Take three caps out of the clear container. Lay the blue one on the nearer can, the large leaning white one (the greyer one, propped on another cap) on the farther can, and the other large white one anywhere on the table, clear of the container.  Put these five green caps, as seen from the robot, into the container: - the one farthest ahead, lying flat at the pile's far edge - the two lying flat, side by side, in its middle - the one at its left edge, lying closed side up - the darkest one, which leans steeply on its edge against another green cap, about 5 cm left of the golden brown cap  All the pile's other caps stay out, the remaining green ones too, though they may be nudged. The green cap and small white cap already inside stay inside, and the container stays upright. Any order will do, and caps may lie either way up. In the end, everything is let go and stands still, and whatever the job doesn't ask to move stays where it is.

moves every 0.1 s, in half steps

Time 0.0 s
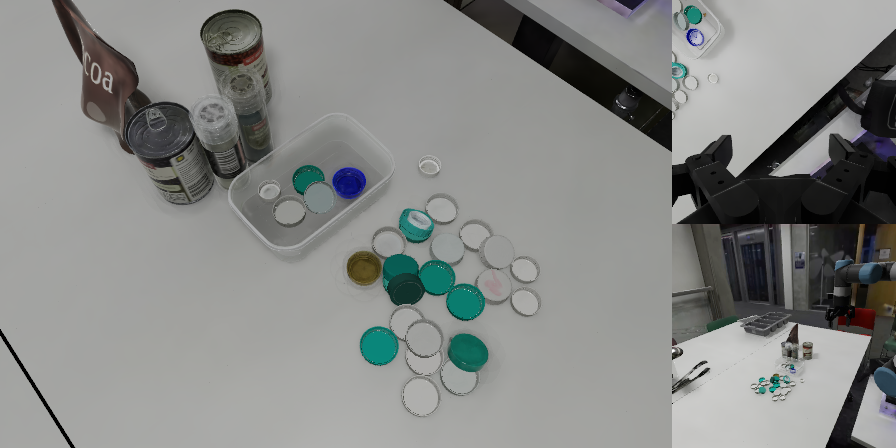C563 R542555390503600499503501600085

R489516486498476500500
R477534470494452501500
R463556451490420500500
R453578437488396501500
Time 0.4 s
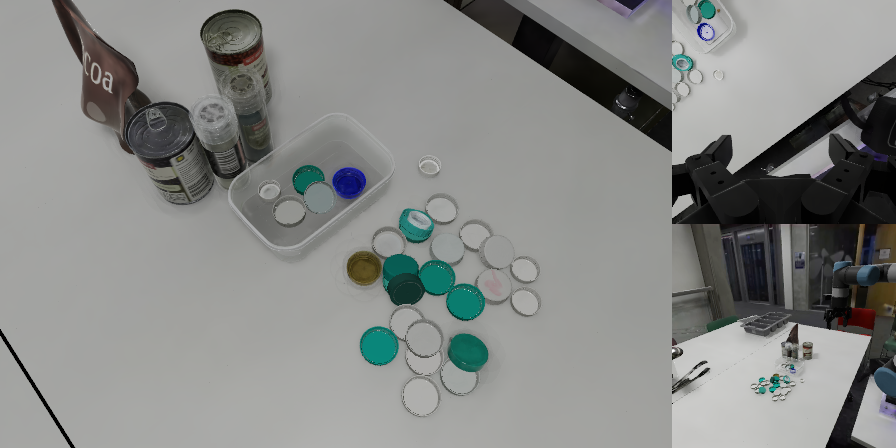C563 R539557387502600498486503599085

R447590428486382501500
R446596424486376501500
R446598422485374499461
R448598421485374499461
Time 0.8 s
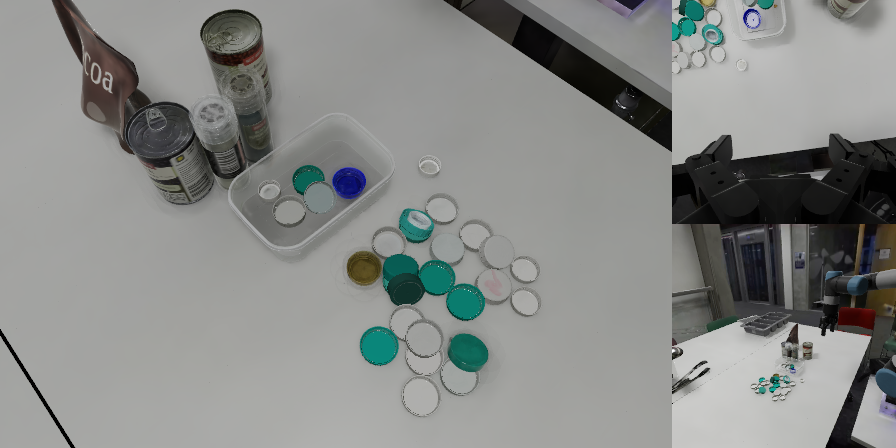C563 R532567378503600493440507580085

R448598421485374499461
R448598423485374499490
R448598423486374501472
R446596424486374501488
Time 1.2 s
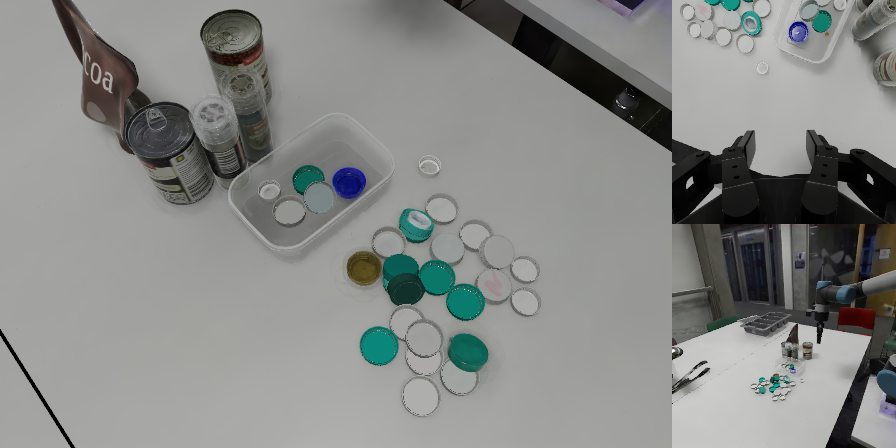C563 R525578369507599490408511538046

R446596422486374501500
R446596422486374501500
R446594422486376501500
R446594422486376501500
